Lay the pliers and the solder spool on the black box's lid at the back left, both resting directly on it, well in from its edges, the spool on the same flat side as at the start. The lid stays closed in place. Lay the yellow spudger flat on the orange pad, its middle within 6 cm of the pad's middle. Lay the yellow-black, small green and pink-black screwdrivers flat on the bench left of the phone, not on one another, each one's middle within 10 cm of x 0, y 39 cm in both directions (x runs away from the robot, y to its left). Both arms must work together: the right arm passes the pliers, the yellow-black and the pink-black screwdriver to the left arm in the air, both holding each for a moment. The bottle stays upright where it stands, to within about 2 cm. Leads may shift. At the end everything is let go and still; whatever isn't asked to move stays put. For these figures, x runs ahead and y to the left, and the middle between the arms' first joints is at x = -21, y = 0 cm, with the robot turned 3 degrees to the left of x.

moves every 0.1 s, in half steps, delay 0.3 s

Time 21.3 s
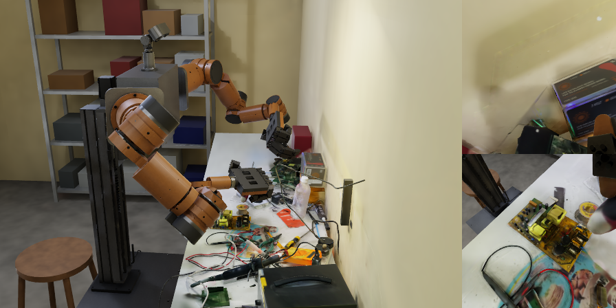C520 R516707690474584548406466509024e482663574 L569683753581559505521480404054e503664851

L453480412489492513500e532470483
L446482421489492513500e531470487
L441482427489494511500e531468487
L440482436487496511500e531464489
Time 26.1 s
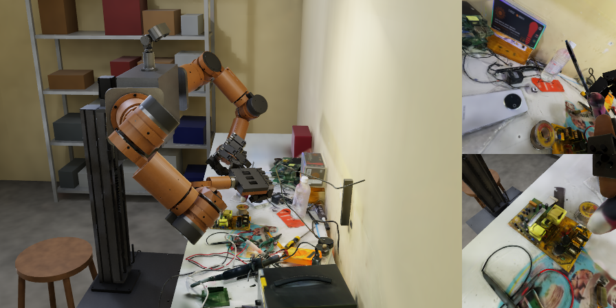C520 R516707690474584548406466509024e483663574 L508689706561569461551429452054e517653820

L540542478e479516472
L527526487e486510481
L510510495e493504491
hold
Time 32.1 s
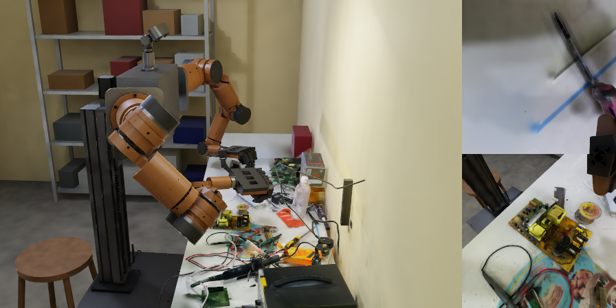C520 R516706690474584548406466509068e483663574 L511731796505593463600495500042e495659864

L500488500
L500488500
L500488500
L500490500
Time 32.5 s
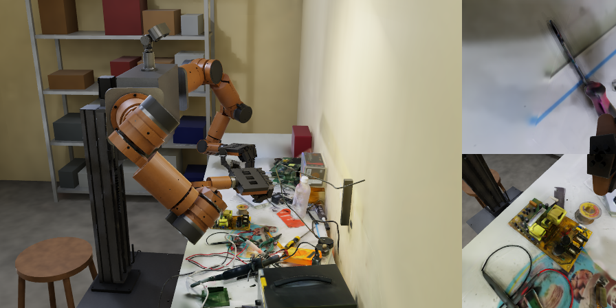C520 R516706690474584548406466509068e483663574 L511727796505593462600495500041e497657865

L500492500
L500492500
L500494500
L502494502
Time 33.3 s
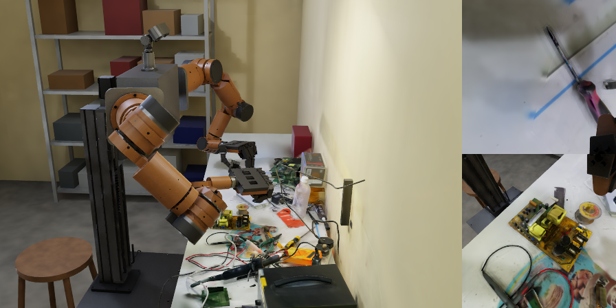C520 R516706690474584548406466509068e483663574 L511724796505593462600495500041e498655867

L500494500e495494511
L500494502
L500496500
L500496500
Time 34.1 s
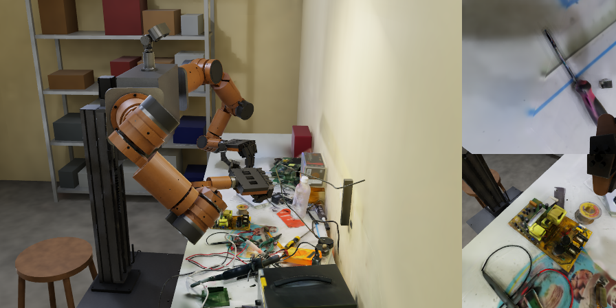C520 R516706690474584548406466509068e483663574 L511722796505593462600495500041e499653868

hold
hold
hold
R502502496498502500500e502498502
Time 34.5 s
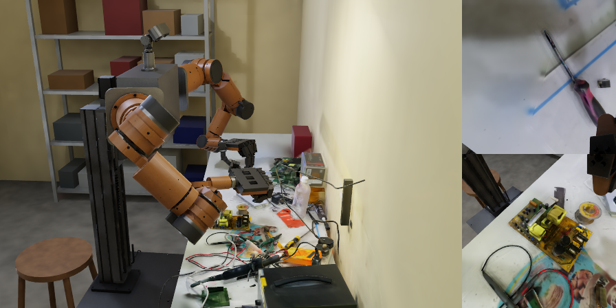C520 R516706690474584548406466509068e483662574 L511721796505593462600495500041e499653868

R510510483494508501500e511492507
R519520466488514501500e521484512
R527528443480520502500e528476517
R533536421474526501500e534470521
R536540398466528497500e536466523
R536536378459530494500e536464523
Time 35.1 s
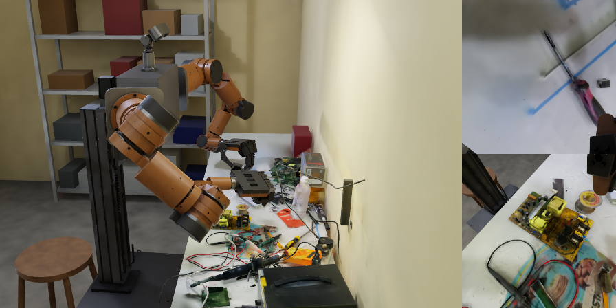C520 R519710684477587544408466519068e486660576 L511721796505593462600495500041e499653868

R537526364455530492500e534462523
R535512362455526490500e532464519
R530498375461524490500e525468514
R523492401467518491500e517476512
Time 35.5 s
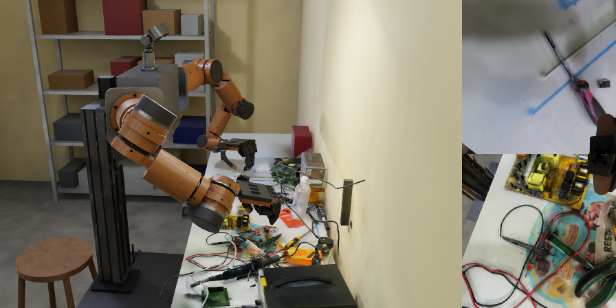C520 R527718660487597522415477548068e493653580 L511721796505593462600495500041e499653868

R515492442479510494500e511486507
R506496479494504497500e504494502
hold
hold
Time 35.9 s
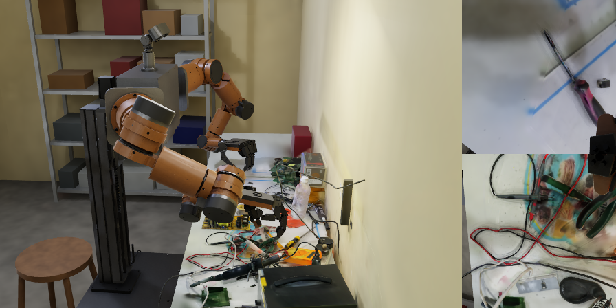C520 R532718636495600497423498564068e498647583 L511721796505593462600495500041e499653868

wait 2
R496524496e492510501
R489580487498500502500e472536503
R480616478e456554504
R480592480e462544504
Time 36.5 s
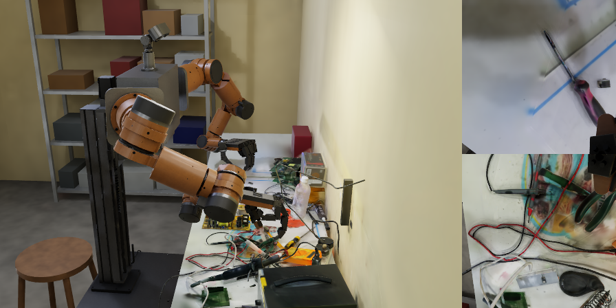C520 R533719634496600496424500565068e498648584 L511721796505593462600495500041e499653868

R489538489e482518502
R496508498
hold
hold
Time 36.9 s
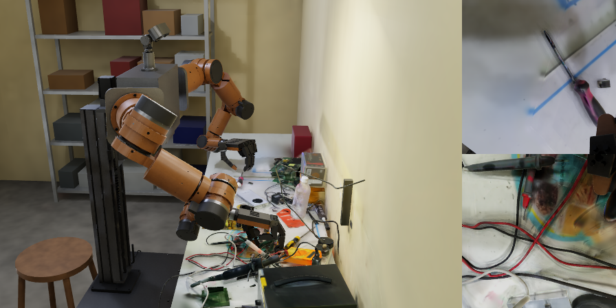C520 R530736631495600495424500565068e491655584 L511721796505593462600495500041e499653868

hold
R500500500500500502491
R500500500500500500491
R500500498500500500485
R500500500500500500487
hold
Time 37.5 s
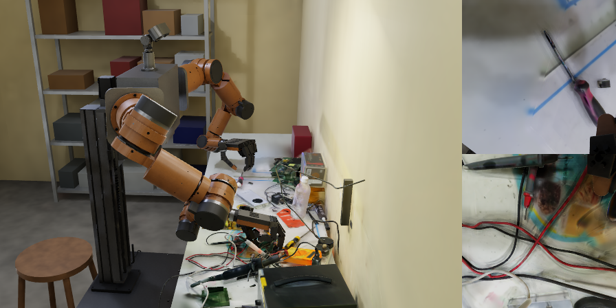C520 R529737631495600495424499565060e491655585 L511721796505593462600495500041e499653868

hold
hold
hold
hold
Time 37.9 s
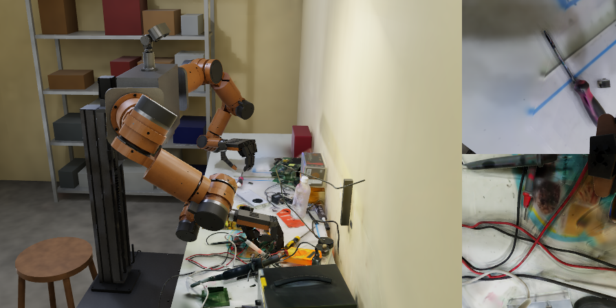C520 R529737631495600495424500565046e491656585 L511721796505593462600495500041e499653868

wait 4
R494482503e503496494
R487434507e510490479
R487398507e513486469
R492414503e511488473
R498462500e505494489
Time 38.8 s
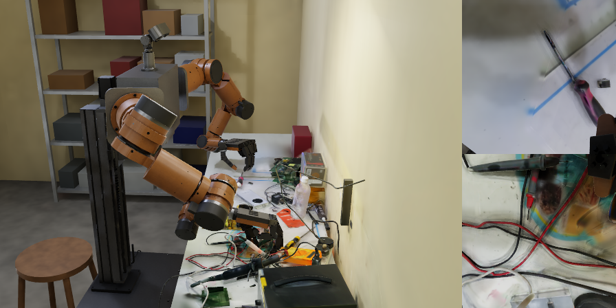C520 R528733631495600494424500565046e492655584 L511721796505593462600495500041e499653868

R500492500
hold
hold
hold
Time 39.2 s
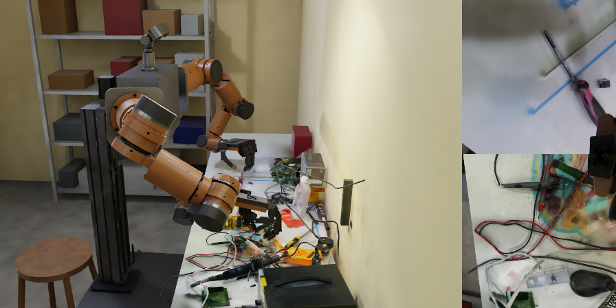C520 R527720632495600495424499565046e493653579 L511721796505593462600495500041e499653868

R499502512504500502500e498502502
R496506547518496504500e492508501
R491508589537492506500e484516498
R485502620551488507500e478522496
R481492636559486508500e473526495
R477480641561484510500e469528493
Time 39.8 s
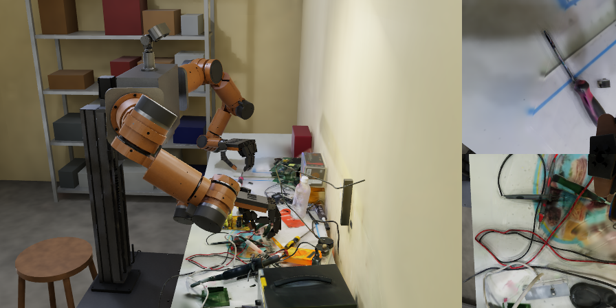C520 R526720639493600505422491562046e492654579 L511721796505593462600495500041e499653868

R475468635559484512500e467528491
R473462619555484513500e467528491
R473462597549486511500e469524491
R477468573539488510500e471520493
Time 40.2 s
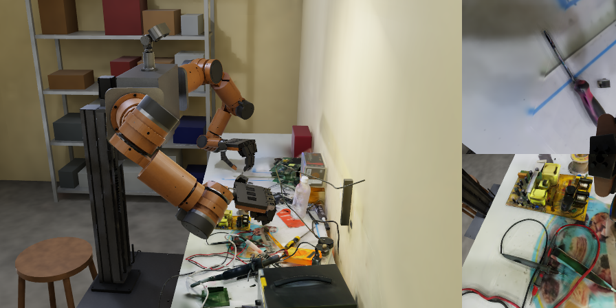C520 R522717669483586547418461542047e486660578 L511721796505593462600495500041e499653868

R483476550527490507500e477516494
R491486527515496505500e486510497
R495494509506500501500e494504501
R498498502
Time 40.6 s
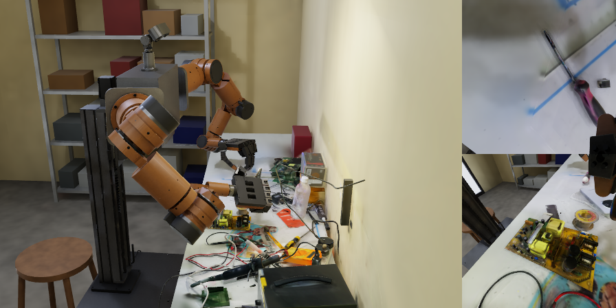C520 R517709689470564571419444517047e481664576 L511721796505593462600495500041e499653868

hold
hold
hold
hold
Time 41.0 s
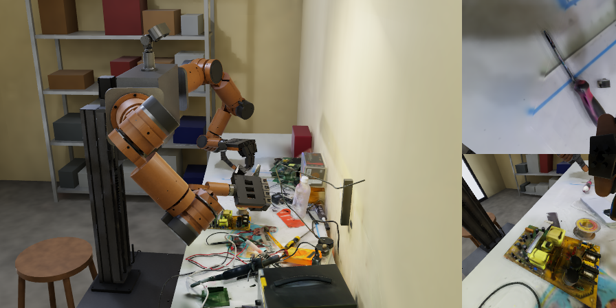C520 R516708691469560574420442513047e479665576 L511721796505593462600495500041e499653868

L501500490e502502496
L503498464504504498500e511504485
L503494431506508495500e519506472
L501484401505514493500e528508459
L494472380507518489500e535506448
L489456368509522485500e539504442
L481442365506524483500e540498438
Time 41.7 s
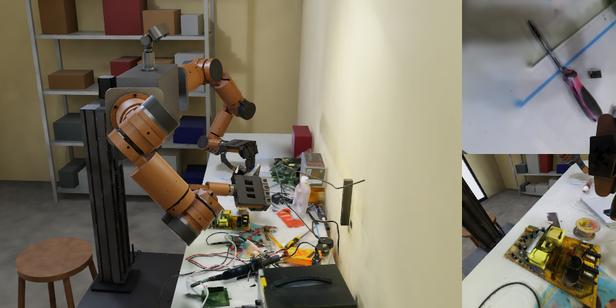C520 R516708691469560574420442513047e479665576 L512720786506594466600492495041e502654864

L474432372506526481500e540494438
L469430386506528477500e537490442
L471432406502524478500e531488449
L475444432500518484500e522490460
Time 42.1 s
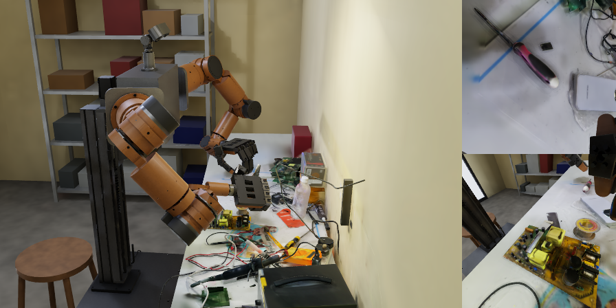C520 R516708691469560574420442513047e479665576 L508711758512595472596482478041e510654852

L482466460501512490500e514492477
L492488485e505498491
L498498498
hold
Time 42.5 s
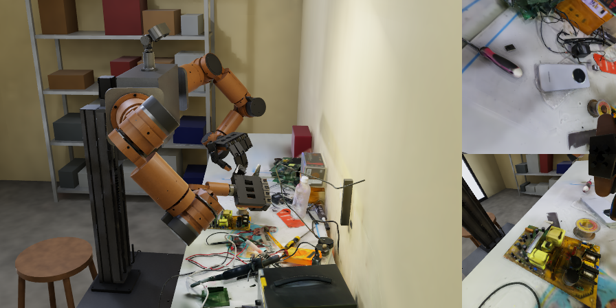C520 R516708691469560574420442513047e479665576 L503698741521594472588469463041e516652843

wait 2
L505500491504502496500e503498494
L515500470511506485500e514488479
L527494443519512472500e528476461
L537486422528518459500e537464446
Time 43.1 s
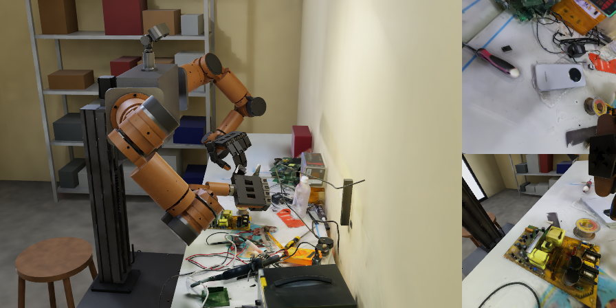C520 R516708691469560574420442513047e479665576 L502698740522593472586468461041e517651841

L540472410531522451500e542452438
L537458406529524447500e540444434
L530450411525524445500e536440436
L521448424521524450500e529442443
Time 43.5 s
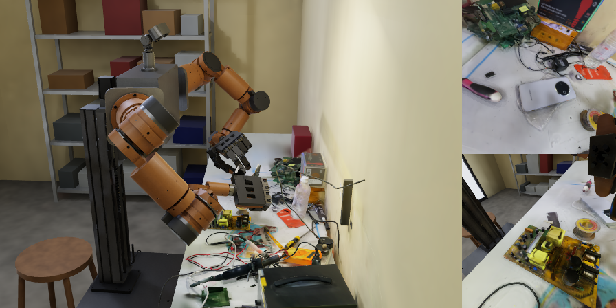C520 R516708691469560574420442513047e479665576 L508696727543589486572456445041e523645833

L512454441516520462500e520450460
L506470463510512477500e512468475
L503488486503504492500e503488490
hold
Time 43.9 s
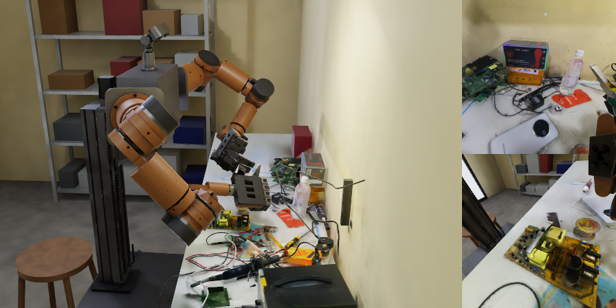C520 R516708691469560574420442513047e479665576 L514687710572569491541447426041e529634821

hold
hold
hold
L508504495e502494500
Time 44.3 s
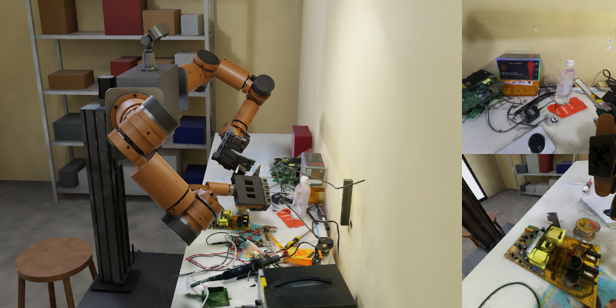C520 R516708691469560574420442513047e479665576 L515684707576564490535446423041e531630818

L527516489504504502500e508480497
L545524486506508501500e512468499
L545518490506504499500e510474499
L524506496e504488500
L504500500
hold
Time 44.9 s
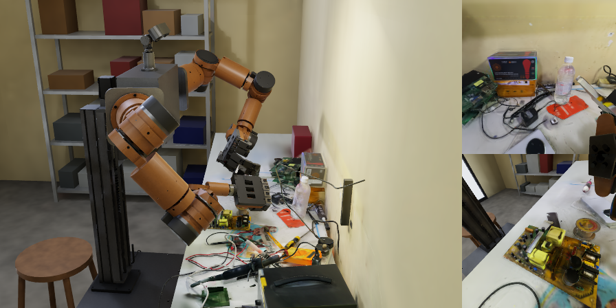C520 R516708691469560574420442513047e479665576 L521688705575566489533449420041e532627818

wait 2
L512510499e500500496
L534528495e499498490
L538530494e499500488
L520514498e499500494
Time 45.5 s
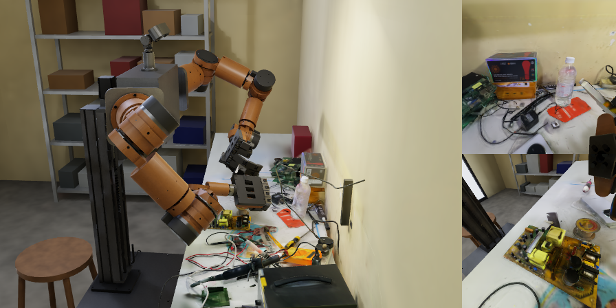C520 R516708691469560574420442513047e479665576 L523689704575565490533450420041e532626818

L504502500
hold
hold
hold
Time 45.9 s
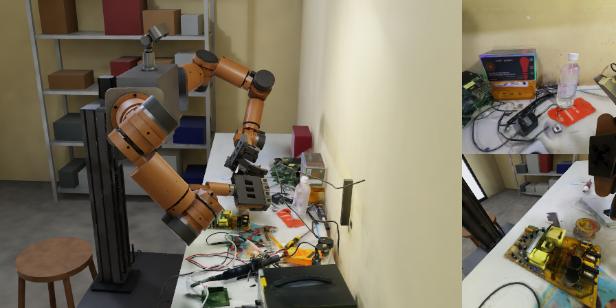C520 R516708691469560574420442513047e479665576 L528694704575565490533450420041e532626816

L500500500500500500460
L500500500500500500460
hold
hold
hold
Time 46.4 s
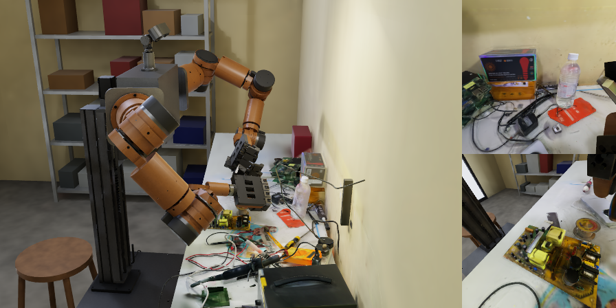C520 R516708691469560573420442513046e479665576 L528693704575565490533450420004e532626816

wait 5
R500500500500500500523
R500500500500500500523
R500500500500500500507
hold
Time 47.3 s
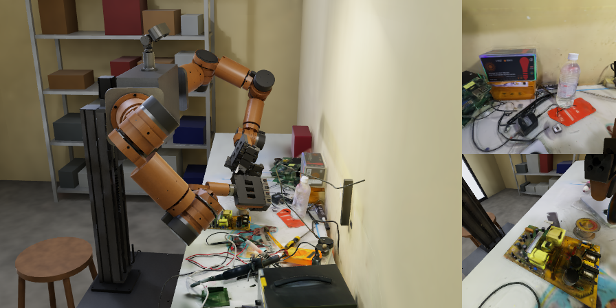C520 R516708691469560573420442513053e479665576 L528694704575565490533450420000e532626816

hold
hold
hold
hold
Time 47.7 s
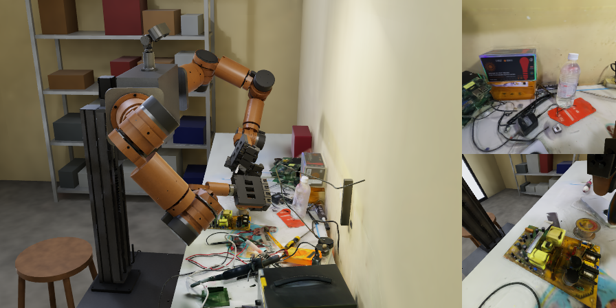C520 R516708691469560574420442513067e479665576 L528693704575565490533450420000e532626818

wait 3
L501510514499496508500e497510514
L503536550495486529500e493532553
L508562588493476549500e483552592
L511568609493470555500e475552611
L512556607494470545500e470540603
L509536573497480528500e476522569
L505516530499492510500e491508527
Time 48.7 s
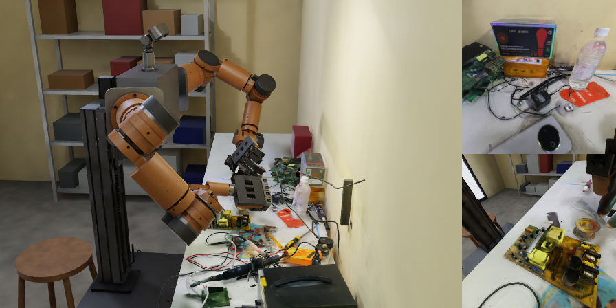C520 R516708691469560574420442513068e479665576 L529702716556583495555458428000e530632829

L501504506
hold
hold
hold
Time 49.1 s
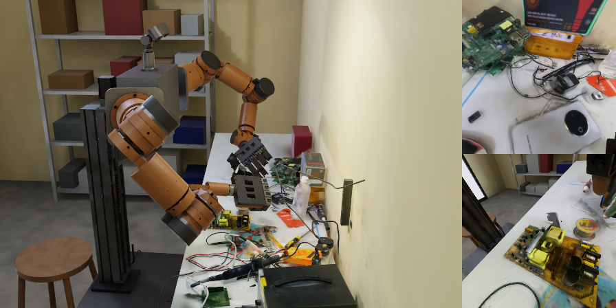C520 R516708691469560574420442513068e479665576 L530708729541591499570467436000e526637842

L542458498488486497500e499498508
L636368511465456487500e495496527
L698312549454432482500e492492539
L659352567465442487500e493492533
L566440536485476495500e497496514
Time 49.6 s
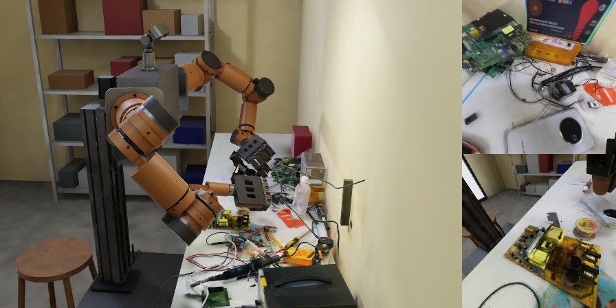C520 R516708691469560574420442513068e479665576 L539699729544589495574460446000e526637843

L511490507
hold
hold
hold
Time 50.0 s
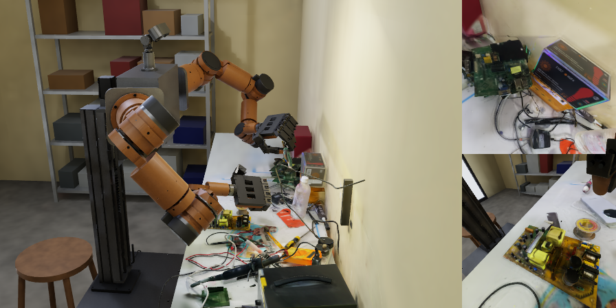C520 R516708691469560574420442513068e479665576 L564676737553585493582447480000e525636848

L540498514487484507500e495514492
L620500555456448524500e484542477
L663516605439422534500e473560468
L621524605452434525500e475550474
L545516550481472510500e489522489
L507506507
